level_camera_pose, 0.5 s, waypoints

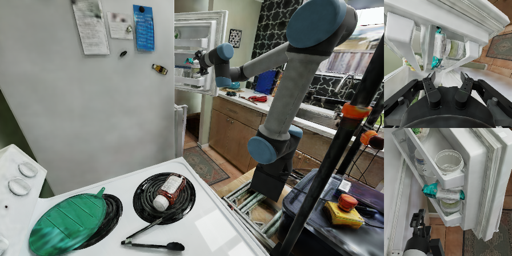R 32 73 1033, -44 30 85, 33 93 -16, 68. Camera 518, 2 44 90, 100 -5 0
R508518508456530585533593484068

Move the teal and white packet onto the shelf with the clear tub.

R500514518474500597500600500068
